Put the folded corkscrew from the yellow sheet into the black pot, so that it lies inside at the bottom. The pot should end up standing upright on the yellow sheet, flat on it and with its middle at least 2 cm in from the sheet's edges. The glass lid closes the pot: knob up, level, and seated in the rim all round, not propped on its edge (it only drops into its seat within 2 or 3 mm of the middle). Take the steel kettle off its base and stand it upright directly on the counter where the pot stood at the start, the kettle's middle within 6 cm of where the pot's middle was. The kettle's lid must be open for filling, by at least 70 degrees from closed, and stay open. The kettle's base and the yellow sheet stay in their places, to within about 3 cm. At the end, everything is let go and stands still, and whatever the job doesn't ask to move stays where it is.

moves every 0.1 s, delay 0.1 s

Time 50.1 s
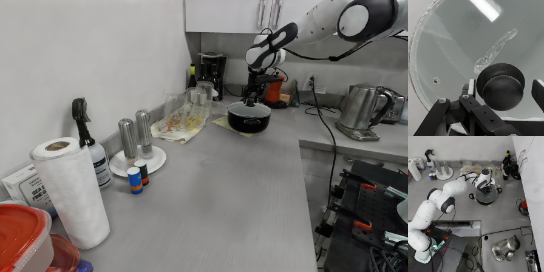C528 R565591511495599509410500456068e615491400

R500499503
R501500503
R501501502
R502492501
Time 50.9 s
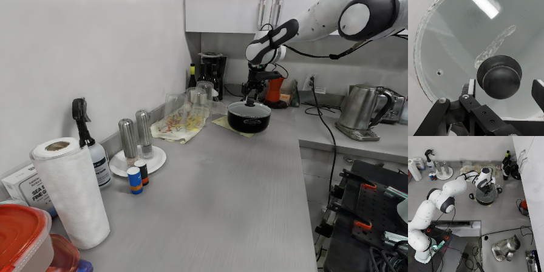C528 R565583512495599510410500457068e616487399

R553437488501528506460
R576454483500541509460
R590470478500548511460
R596480476501551513460
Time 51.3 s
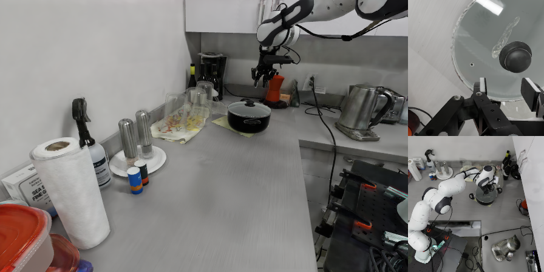C528 R583565513494599513401495489036e622475393

R596485474501552513464
R594486472502553514475
R591485472502553514485
R590486473502553514495
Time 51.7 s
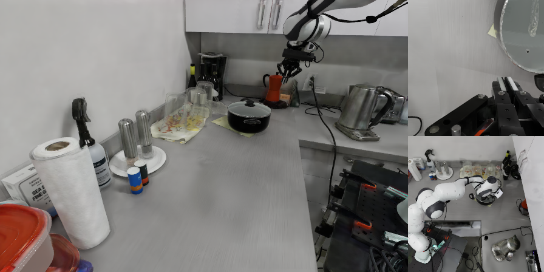C528 R613560510491598519411484542000e632463385

R589486474503553514500
R589488476503552515500
R588489477502551515500
R588491478501550517500
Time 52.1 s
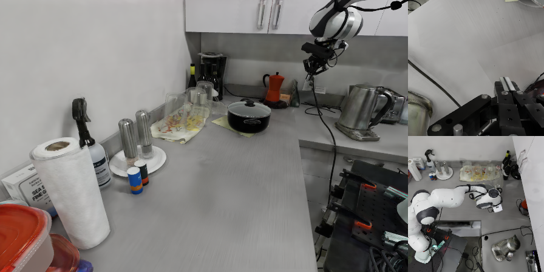C528 R642555506491596525448474581000e640456378

R588492480500548518500
R588494482500547518500
R589496483500547518500
R588497484499547518500
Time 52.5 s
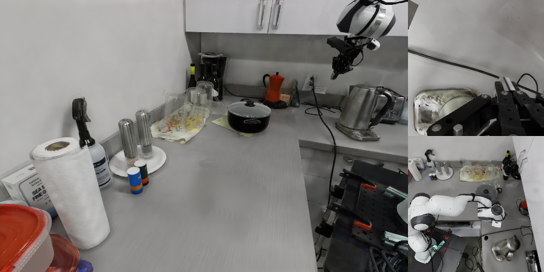C528 R671552503489595530498469595000e647453375

R587499484499546519500
R587499485498546519500
R589500488498546519500
R589501491498546518500
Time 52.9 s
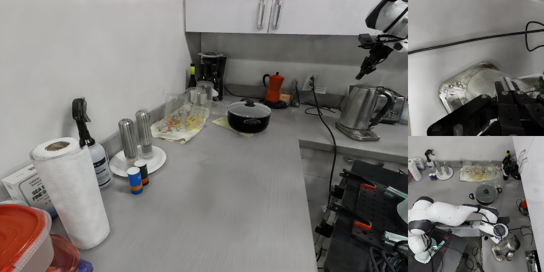C528 R699550497487593535548475584000e653454376

R589503494498545517500
R580506494497536514500
R573509493497528511500
R567511492497521508500
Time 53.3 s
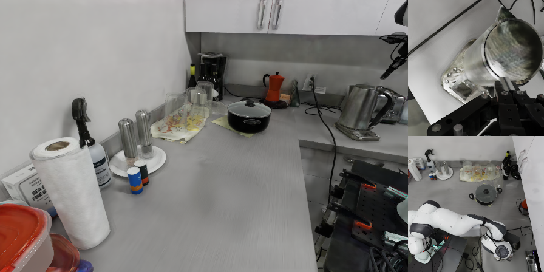C528 R724549494487591539580486559000e659457380

R564512490497517506500
R552515492498513505500
R542518495498510504500
R526516499499506502500
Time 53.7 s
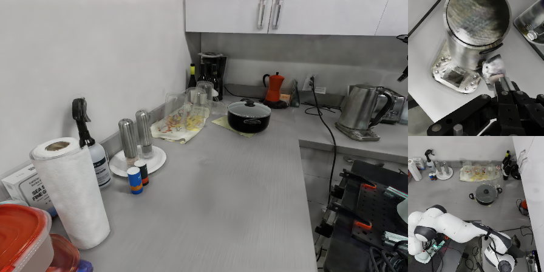C528 R740551490487591539588492547000e664461384

R514512502499504501500
R507508503
R504505503
R504504501
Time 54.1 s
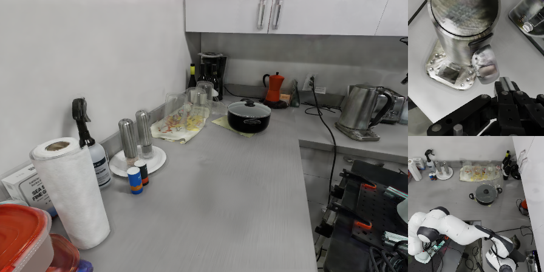C528 R742553490488592539589492546000e665463386

R504505501
R504505500
R504504500
R502502500
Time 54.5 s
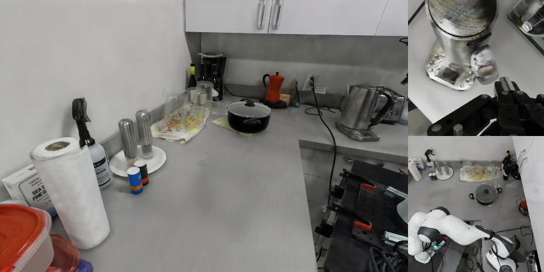C528 R743554490488591539589493544000e666463387

hold
hold
hold
hold
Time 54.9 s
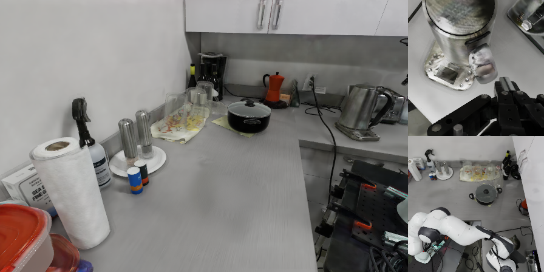C528 R743555490488591539589493544000e666464387

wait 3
R496507500
R493515501
R490523503
R490530504
R493528504
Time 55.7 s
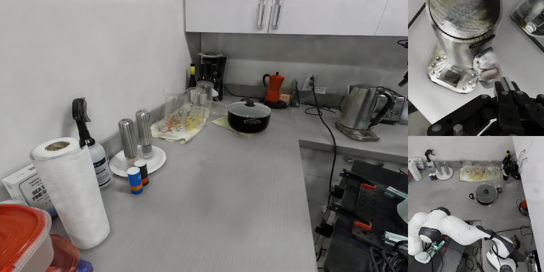C528 R740559492486591539590495544000e666465388

R496524504
R499519503
R500515503
R501511501
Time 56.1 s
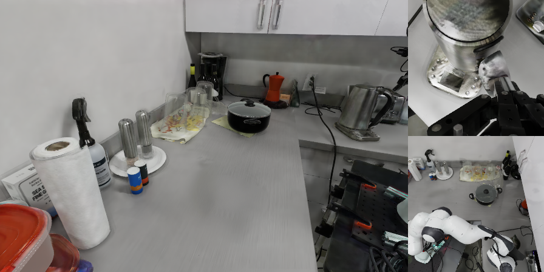C528 R738565493486591538590496543000e666466390

R502507500501498498500
R502505499501498498500
R502504499501498498500
R502504499501498498500
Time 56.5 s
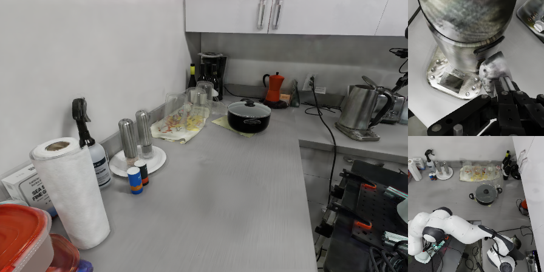C528 R738565493486591538590496543000e666467391

R502504499501498498500
R502504499501498498500
R501504499
R500504499
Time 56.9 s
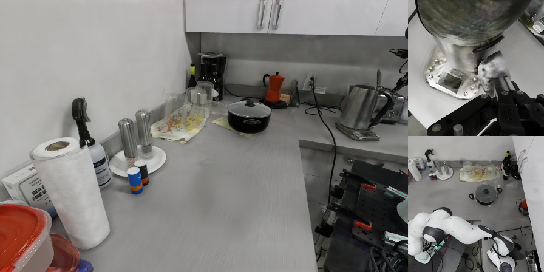C528 R739566493487591539589494544000e666467391

R500503499
R499502499
R499502499
R498502499
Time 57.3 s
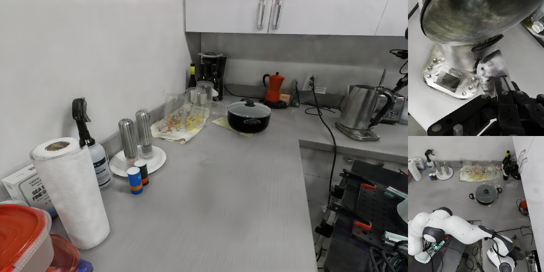C528 R739566493487591539589493545000e665467391

R498502499
R498502499
R498502499
R498502499
R498502499
R498502499
R497495495
R497488490
R487482481495500499500
R478474474491500498500
R463468464484500497500
R451463458479501497500
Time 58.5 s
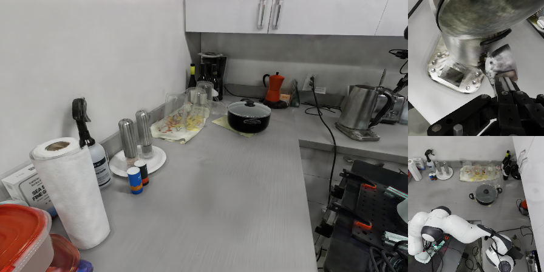C528 R735564489489594532588494547000e662464388

R444464459476502497500
R444466463475503497500
R446472479482504497525
R450477494488504498525
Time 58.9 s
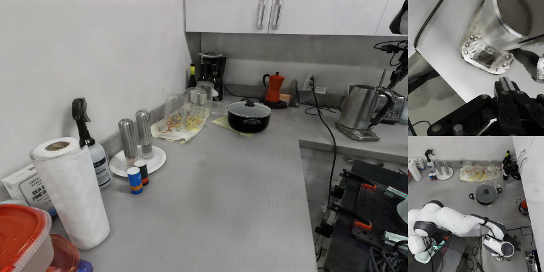C528 R717558481492599510587502549002e655458382

R455484511493504498523
R460487522495504499513
R463488531496504499500
R466489538497504498500
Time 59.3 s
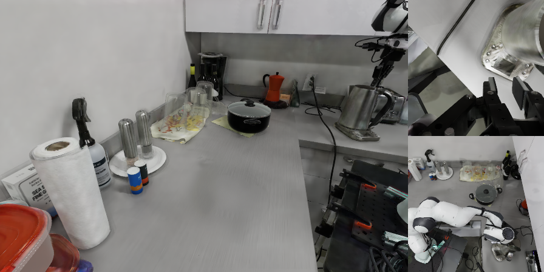C528 R701557487492599506587504548026e650458383

R476492542497504498515
R484494543498504498515
R504495537498504499513
R520495531498504499500
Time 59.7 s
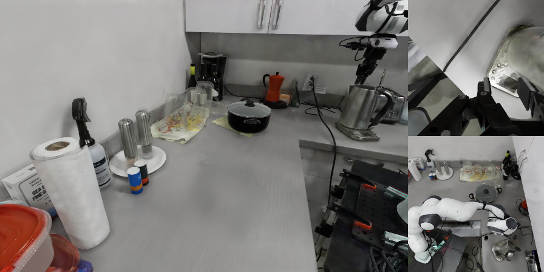C528 R692558498493600506587503548041e648463388

R533495524498504499500
R539494520498503500500
R533500516
R526505514
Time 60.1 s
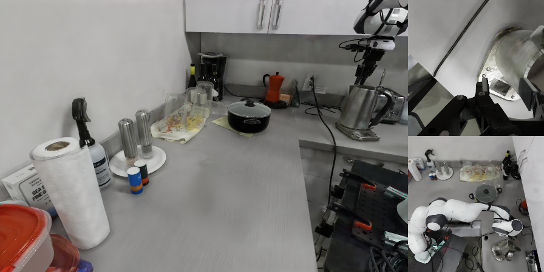C528 R701560503494600505589503546041e650469395

R516512511
R508516508
R504517507
R504517508
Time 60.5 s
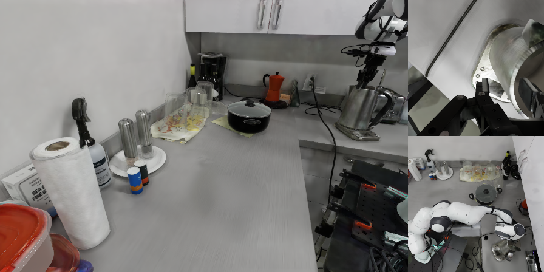C528 R703568503493600503589505546041e652473399

R505514507
R506511506
R506503505
R506496505
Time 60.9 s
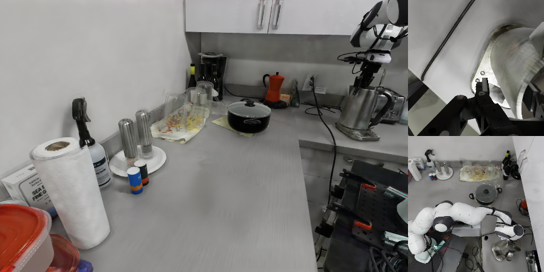C528 R703575504494600503589504546041e652476401

R505490505
R505488504
R505487504
R505487504
R504488504
